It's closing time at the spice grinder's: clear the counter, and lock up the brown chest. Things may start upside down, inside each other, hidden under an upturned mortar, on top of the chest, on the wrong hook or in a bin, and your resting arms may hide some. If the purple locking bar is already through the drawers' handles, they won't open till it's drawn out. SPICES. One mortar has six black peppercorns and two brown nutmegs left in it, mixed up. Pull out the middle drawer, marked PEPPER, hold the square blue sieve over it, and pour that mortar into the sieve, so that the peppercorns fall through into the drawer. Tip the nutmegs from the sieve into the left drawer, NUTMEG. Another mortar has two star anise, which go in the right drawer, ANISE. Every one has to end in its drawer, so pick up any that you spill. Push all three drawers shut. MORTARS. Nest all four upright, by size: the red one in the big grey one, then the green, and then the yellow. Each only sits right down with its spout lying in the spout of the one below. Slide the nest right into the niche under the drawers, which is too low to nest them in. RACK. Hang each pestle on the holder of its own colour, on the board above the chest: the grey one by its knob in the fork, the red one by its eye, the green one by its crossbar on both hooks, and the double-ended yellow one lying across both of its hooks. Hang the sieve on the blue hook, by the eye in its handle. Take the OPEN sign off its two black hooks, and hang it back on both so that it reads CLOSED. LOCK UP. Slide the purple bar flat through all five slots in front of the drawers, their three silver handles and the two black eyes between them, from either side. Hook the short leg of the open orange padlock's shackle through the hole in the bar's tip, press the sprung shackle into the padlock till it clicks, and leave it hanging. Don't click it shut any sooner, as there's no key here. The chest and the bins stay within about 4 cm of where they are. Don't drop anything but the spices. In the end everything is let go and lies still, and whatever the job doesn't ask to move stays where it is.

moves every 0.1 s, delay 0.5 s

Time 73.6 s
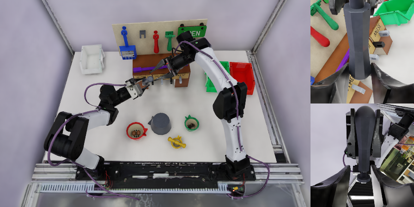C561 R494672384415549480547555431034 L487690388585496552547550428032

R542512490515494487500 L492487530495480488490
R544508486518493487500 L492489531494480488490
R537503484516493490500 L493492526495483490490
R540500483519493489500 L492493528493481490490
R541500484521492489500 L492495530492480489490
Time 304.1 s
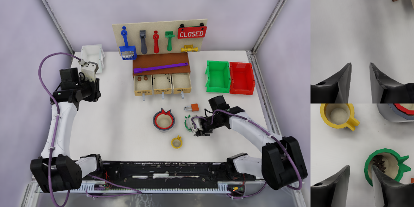C561 R541727340429570497480483597036 L430691375520571568596498474027

R498502509505499501500
R498499508505499501500
R499499507504499501500
R499499506504499501500
R499499506504499501500
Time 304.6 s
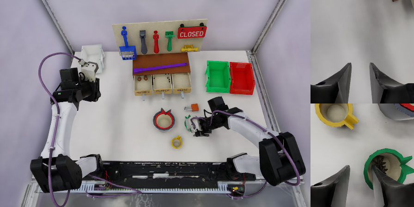C561 R541730340429570498481484597036 L430691375520571568596498474027

R499498506504499501500
R499499504503499500500
R500499502
hold
hold
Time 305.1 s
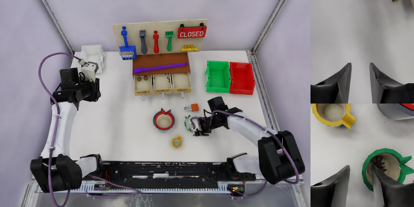C561 R541731341428570498481483597036 L430691375520571568596498474027

hold
R500500500500500500464
R500500500500500500464
R500500500500500500478
R500501499499501500493
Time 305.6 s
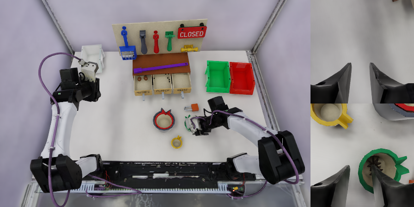C561 R541730342428569500480480596036 L430691375520571568596498474027

R500500499499501500493
R500500499499500500493
R500494499
R500488499
R500479499
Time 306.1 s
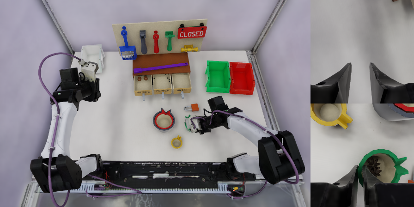C561 R541730343428569500480479596008 L430691375520571568596498474027

R500470501
R498459507498505502493
R496451514495510504493
R494446519491516506493
R492444520486519507493
R489445521483521509493
R486446521481521509493
R484450524479522509493
R482451525479522509493
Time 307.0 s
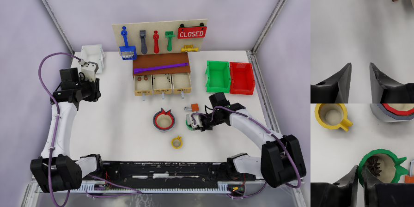C561 R541722343428570499484485597008 L430691375520571568596498474027

R480452529479522509493
R479452531480522509493
R477454533480522509493
R477456534480522509493
R477459535480521508493
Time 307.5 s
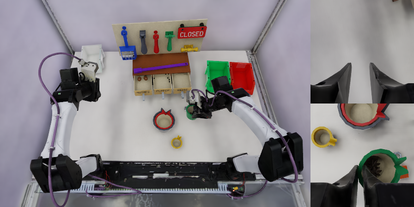C561 R538707351426567505506499600008 L430691375520571568596498474027

R476461536480521507493
R481470525485515505493
R481473524486516504493
R480474525485516503493
R479474532485518503493
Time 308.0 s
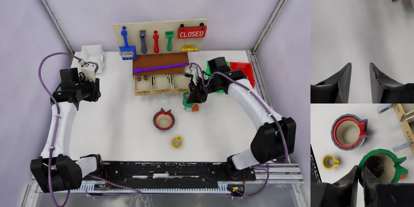C561 R531693365424564511534526590008 L430691375520571568596498474027

R480476534486518503493
R486482522490514502493
R487484517491512501493
R488484515492511501493
R488483514495509501493
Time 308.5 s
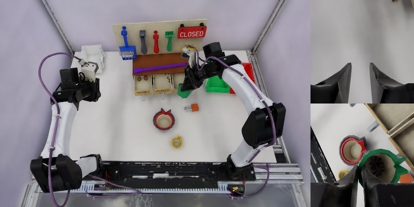C561 R525686376423563513550545574008 L430691375520571568596498474027

R490485513496508501493
R491487511497507500493
R491486511497507500493
R491487509499505501493
R491487508499505501493
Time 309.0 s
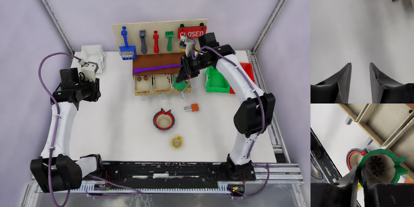C561 R520684385425564516560555558008 L430691375520571568596498474027

R492487509499505501493
R491487511499506501493
R491487510500505501493
R493487506501504500493
R493486504502502500493
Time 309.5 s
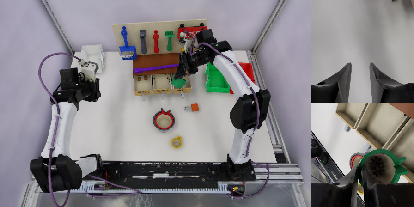C561 R519683389427566516564559549008 L430691375520571568596498474027

R493485503503502501493
R493486503503501501493
R494487503503501501493
R494487503504501501493
R496491502503501501493
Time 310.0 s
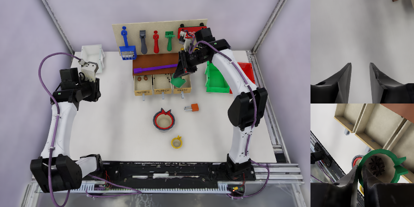C561 R518684391428567517566561543008 L430691375520571568596498474027

R499496501
R500497502
R501497502
R500497502
R500497501
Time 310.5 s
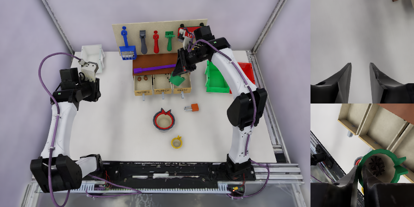C561 R517681392428567518567561544008 L430691375520571568596498474027

R501497501
R501498500
R501498499
R501499499
R501499498
R501499498
